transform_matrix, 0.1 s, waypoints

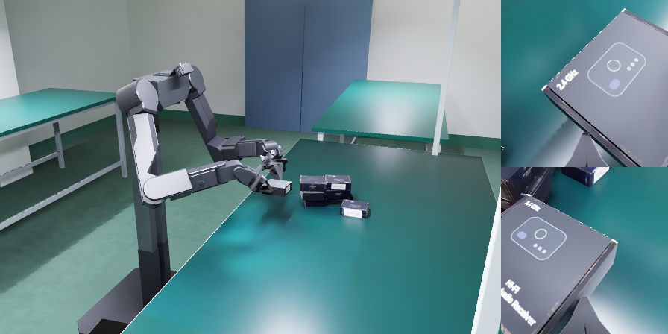R 488 -62 143, 65 48 -59, 60 -80 2, 0. L 493 64 135, 51 -62 -60, -76 -65 3, 0. Camera 998 -1660 851, -33 88 -34, 94 35 0
right matrix: 0.468 0.600 0.649 0.488 0.366 -0.800 0.475 -0.062 0.804 0.015 -0.594 0.143; gripper: 0.000
left matrix: 0.404 -0.761 0.507 0.493 -0.443 -0.648 -0.620 0.064 0.800 0.026 -0.599 0.135; gripper: 0.000

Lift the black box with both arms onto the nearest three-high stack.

right matrix: 0.457 0.615 0.643 0.494 0.360 -0.789 0.498 -0.032 0.813 0.004 -0.582 0.156
left matrix: 0.385 -0.749 0.539 0.501 -0.429 -0.662 -0.614 0.082 0.817 0.005 -0.576 0.148
